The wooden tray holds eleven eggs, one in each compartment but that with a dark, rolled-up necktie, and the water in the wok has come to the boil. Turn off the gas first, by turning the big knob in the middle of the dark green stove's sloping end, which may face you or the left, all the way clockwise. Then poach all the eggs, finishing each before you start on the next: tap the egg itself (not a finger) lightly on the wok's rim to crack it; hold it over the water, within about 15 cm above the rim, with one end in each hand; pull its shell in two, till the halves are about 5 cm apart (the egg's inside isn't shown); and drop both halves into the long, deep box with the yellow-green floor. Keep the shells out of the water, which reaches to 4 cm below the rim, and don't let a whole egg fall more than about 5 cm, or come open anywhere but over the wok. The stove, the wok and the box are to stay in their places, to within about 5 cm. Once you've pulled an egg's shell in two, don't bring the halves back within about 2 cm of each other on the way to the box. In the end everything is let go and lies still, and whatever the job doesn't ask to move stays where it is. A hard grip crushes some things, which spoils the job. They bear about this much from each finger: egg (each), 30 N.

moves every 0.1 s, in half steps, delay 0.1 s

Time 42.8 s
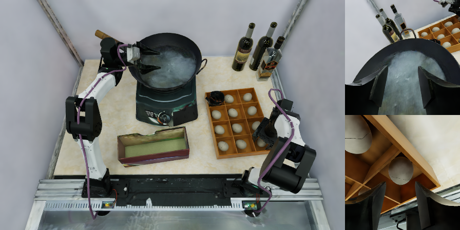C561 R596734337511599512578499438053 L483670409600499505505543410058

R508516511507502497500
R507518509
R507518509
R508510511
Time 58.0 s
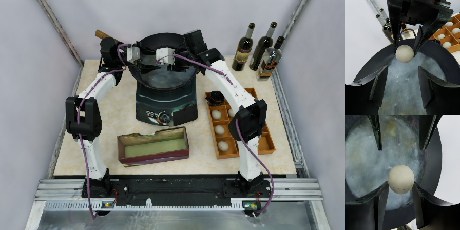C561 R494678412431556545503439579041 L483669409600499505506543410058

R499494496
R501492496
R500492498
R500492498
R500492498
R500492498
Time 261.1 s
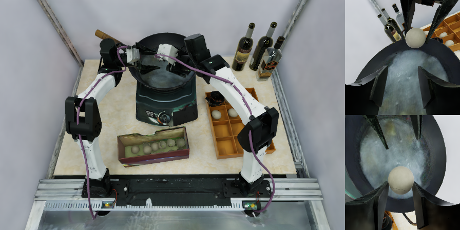C561 R497672404435553555526448581042 L482670410600498507507546411058

R490532525504478486490
R492534523502480488490
R492534525502482490490
R494536527502482490490
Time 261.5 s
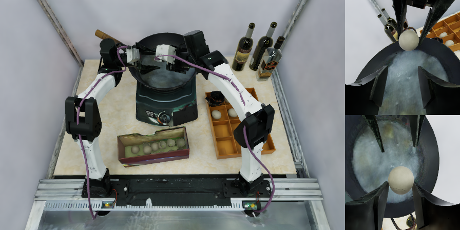C561 R495671407433553552515441579042 L482670410600498507507546411058

R496540526500484490490
R494538525500484490490
R495538521499486492490
R497540516495490493490
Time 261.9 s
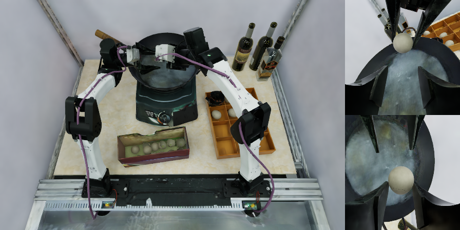C561 R494670411431553550508437577042 L482670410600498507507546411058

R498542510493494495490
R498540510492496497490
R498538510492496499490
R498538510492498499490
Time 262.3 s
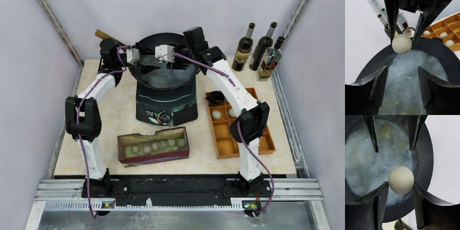C561 R494671411431553549504436576042 L482670410600498507507546411058

R501536508492498499490
R501528506494500499490
R500516502
R498506498
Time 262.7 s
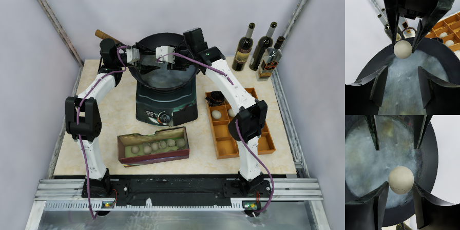C561 R494675412431555547504438578042 L482670410600498507507546411058

R498506498
R498506498
R500504498
hold
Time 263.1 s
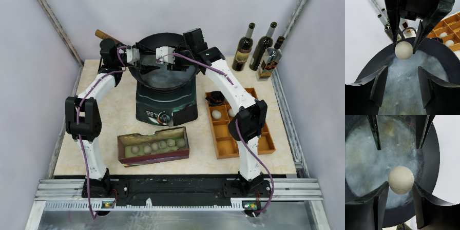C561 R494676412431556546503439579042 L482670410600498507507546411058

R498494500
R498490502
R498490502
R500490500
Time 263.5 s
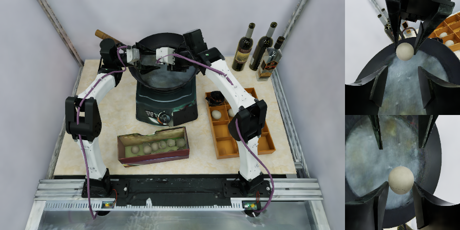C561 R494677412431556546503439579042 L482670410600498507507546411058

R500492500
R500492500
R500494498
R500494498
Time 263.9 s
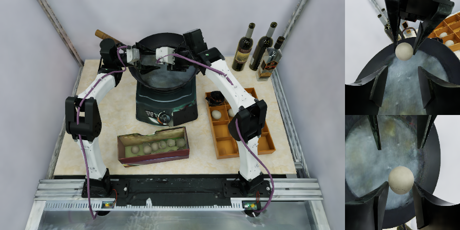C561 R494676412431556546503439579042 L482670410600498507507546411058

R502494500
R502494500
R502494500
R500494498
R500496498 L510500502
R502496498 L520500501
R502496500 L534500501
R502496500 L544500501
R500496498 L546500501
R500496498 L533498507
R502496498 L526498512
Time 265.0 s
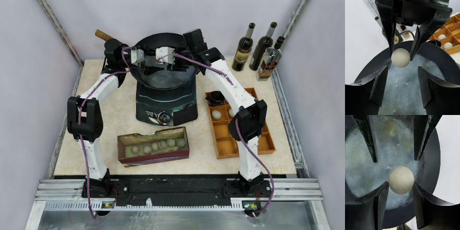C561 R494676412431556546503439579042 L487670408600499505505546411058

R502496500 L522496516
R502496500 L526498514
R502496500 L530500513
R502496500 L530504513
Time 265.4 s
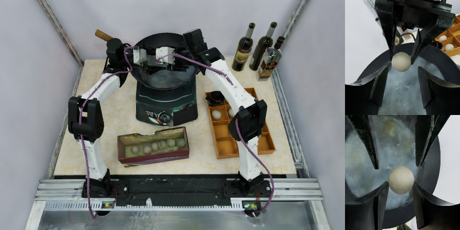C561 R494676412431556546503439579042 L489669408600498505506546412058

R502496500 L528506515
R500496498 L520506513
R500496498 L516504515
L512504514
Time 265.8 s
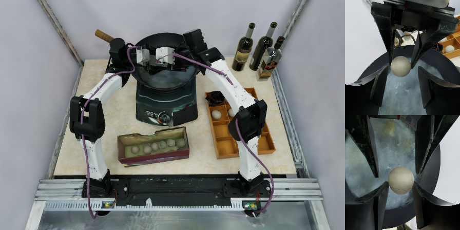C561 R494676412431556546503439579042 L492669408600498505505546411058

L510502514
L510504512
L510504512
L511504510
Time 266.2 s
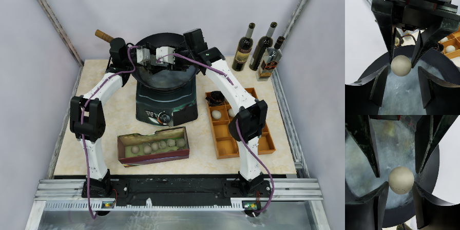C561 R494676412431555547504438579042 L492669409600498506506546412058

L507504505
L504502503
hold
hold
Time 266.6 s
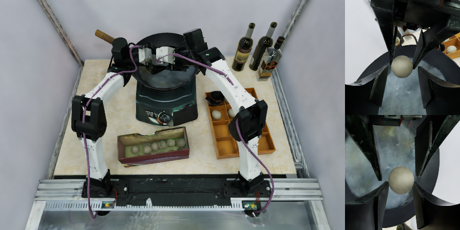C561 R494676412431555547504438579042 L493670410600499507507546411058

hold
L498498500502500500492
L498498500502500500492
L498498500502500500484
L498498500500500500484
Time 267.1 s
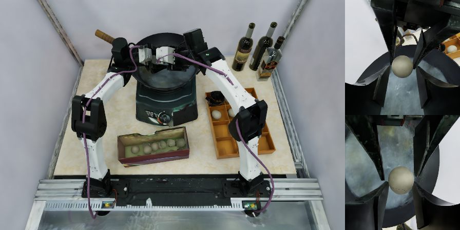C561 R494676412431555547504438579042 L493670410600499507507546411049

L498498500500500500484
L498498500500500500488
L498498500500500500492
L498498500500500500492
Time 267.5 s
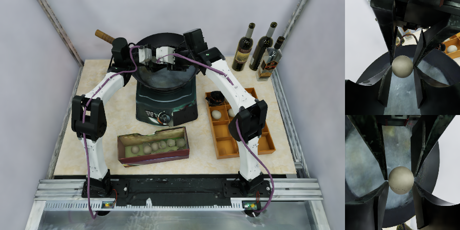C561 R494676412431555547504438579042 L493670410600499507507546412041

R504502503 L494494497500500500492
R508502503 L490490496
R514502504 L485484494
R519502507 L479478491
R525502508 L476472486
R533504511 L468466485
R539504512 L462460484
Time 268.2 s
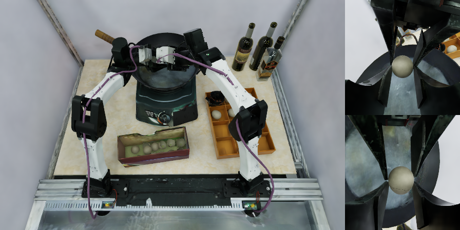C561 R494676412430555546503439579042 L493670410600499507506546411041

R544502515 L456454483
R544502489494510497490 L446452455502500502490
R544504462491518494490 L436452429501498504490
R546508451487526492490 L433456414499496506490
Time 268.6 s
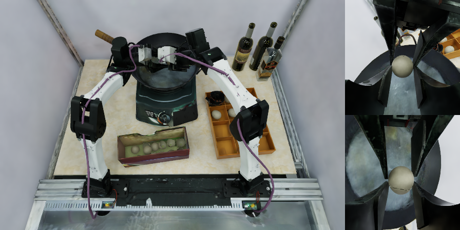C561 R494675410427553542503440580042 L493670408600500506506543410041

R548512441483536489490 L430462406501494506490
R553522446480544487490 L429472410501492508490
R559540445475552482490 L427490409498490510490
R567548470475550480490 L435498437499490508490
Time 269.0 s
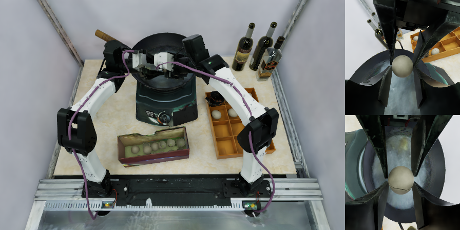C561 R490670395425552540505444583042 L489665393600504506504541409041

R575550471475556478490 L435502437501490508490
R582554468473558478490 L435506435499488508490
R582562452470562473490 L434516421494486509490
R558546454475546480490 L450508429497490508500
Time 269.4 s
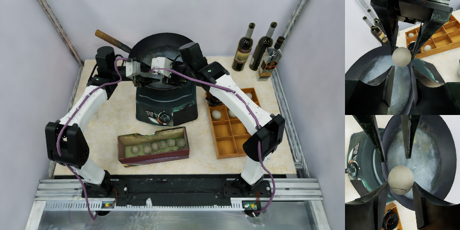C561 R494673387435559547518451585042 L482665383599508510506540408031

R524536439478534488490 L472514421495496507500
R500500500500500500490 L500500500500500500500
R500500500500500500490 L500500500500500500500
R498496512 L502496511
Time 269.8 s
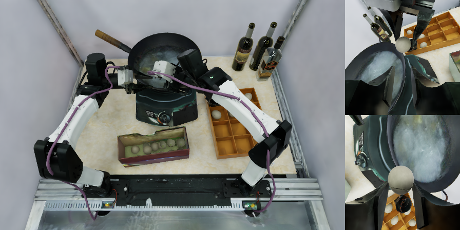C561 R498673381443564552528456585042 L477663376599510513508541409030

R496498510 L498494500
R494498509 L499492496
R494498509 L499492496
R490498525506494499504 L500494512505502497528
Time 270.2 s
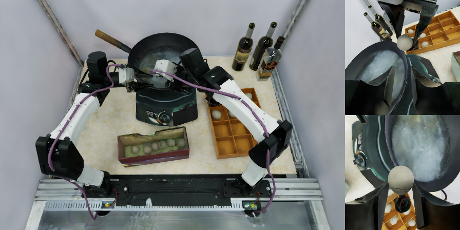C561 R499673381443564552528456585042 L478663377599510513508541409030

R487500541509490497500 L504498529505502495528
R482500564513484496500 L507504556507504493521
R478508588515478494500 L512512577506506491500
R476522601515476492500 L513516587506510491500
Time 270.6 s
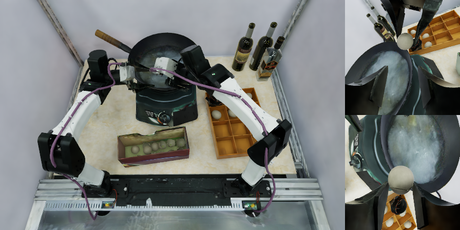C561 R498671385442562553526453584042 L479664382599509514509543410057

R474528603516472490500 L513514585506510489500
R471522593516472490500 L508504576508512487500
R471514580517472493500 L504498565510510487500
R476514565513474494500 L502496553510510489500
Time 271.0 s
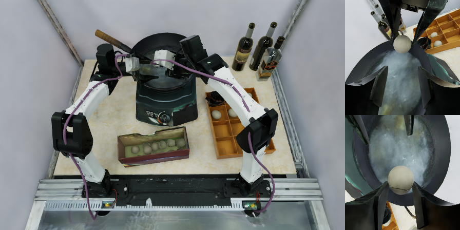C561 R497673400439560552517446582042 L481668396599505511508543410057

R481518542507480495500 L499492532507508493500
R484522536505482495500 L498492524507508495500
R487530530501484492500 L497494520505506495500
R487530530501486492500 L497500522503506496500
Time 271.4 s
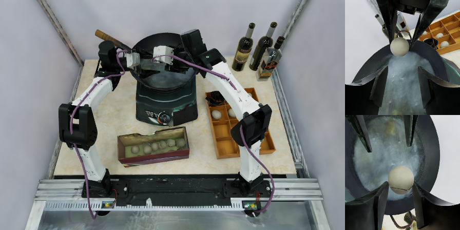C561 R495671407436557552511440579042 L482668403600501509508546412057

R489534529499488494500 L497508522501504496500
R492538525497488493500 L495510521
R492536523497488493500 L495508519
R492534525497488493500 L493506519500504498500
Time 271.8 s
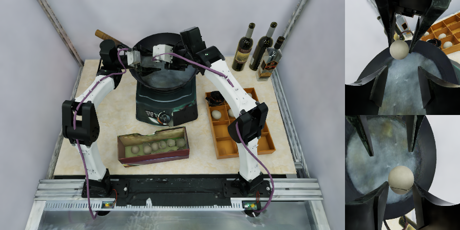C561 R494671410435556551507438578042 L483668406600499508508548412057

R492534525497490493500 L493506519
R493536517495492493500 L492508513
R494538511495492495500 L493508509
R495538505493494495500 L491508503
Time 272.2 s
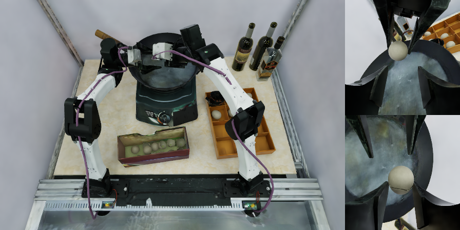C561 R493671413434556550505437577042 L483668409600498507507548413057

R495536505493494495500 L491506503
R497536506493494495500 L491506503
R497536506495494495500 L491508503
R497534506494496497500 L491508503
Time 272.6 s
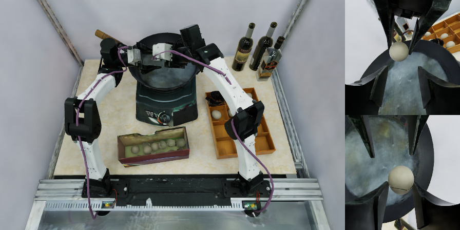C561 R493671413434556549504437578042 L483668409600498507507548413057

R497526504494498497500 L496506501
R498520502
R498514500
hold
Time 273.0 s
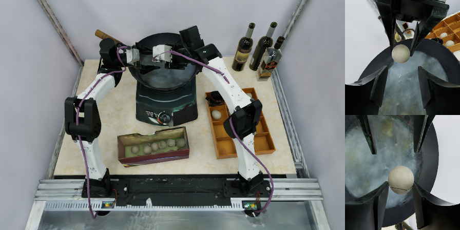C561 R493676414434559547502439579042 L482669409600498506507548412057

R500490498
R500486500
R500486500
R500486500
R500488500
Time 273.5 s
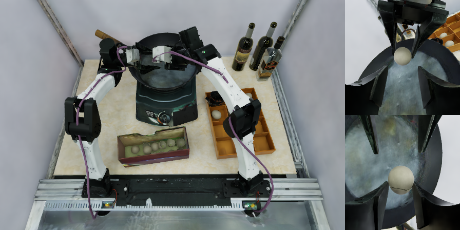C561 R493677413434560546501440580042 L482669409600498506506548412057

R500492498
R500494498
R500494498
R500496498
R500496498
R500496498
R500496498
R500496498
R500496498
R500496498 L508500501
L516500503
L527500506
L533502507
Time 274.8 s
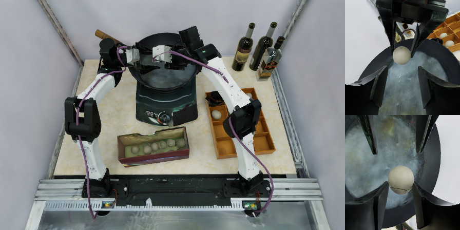C561 R493676414434559546502439580042 L482669409600498506506547412057

L539502508
L531504507
L525502510
L520500511
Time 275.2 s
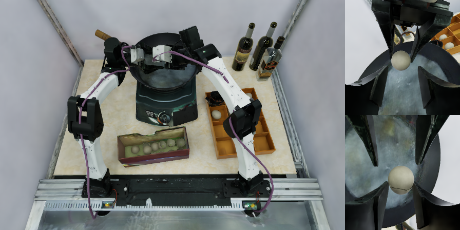C561 R493676413434559546502439579042 L487669409600498505505547412057

L522500512
L527500510
L529502509
L523502508
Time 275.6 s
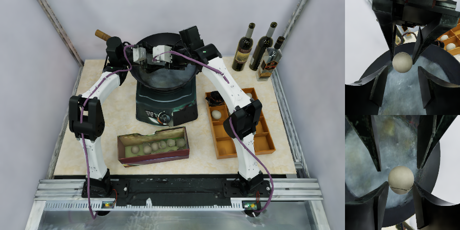C561 R493675413434559546502439579042 L489669410600498505505547412057

L515502506
L509500507
L507500507
L507498505
